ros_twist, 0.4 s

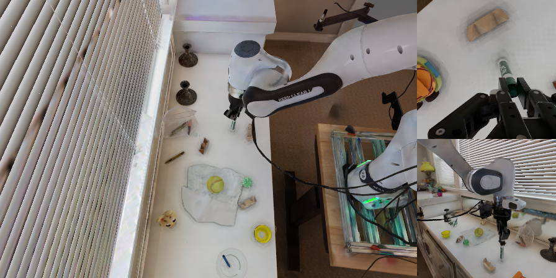R 525 -184 114, 0 0 -100, 56 83 0, 18. Camera 580 365 989, 4 -45 -89, -100 -9 0

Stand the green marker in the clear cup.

twist: {linear: {x: 0.000, y: 0.001, z: 0.175}, angular: {x: 0.01, y: 0.00, z: 0.00}}
gripper: {position: 0.000}
